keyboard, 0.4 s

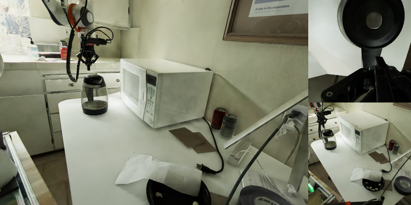R -383 186 959, 0 100 -1, -77 -1 -63, 0. Camera 444, 3 36 93, 100 -9 0

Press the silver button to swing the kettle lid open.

> d30 f3 s32
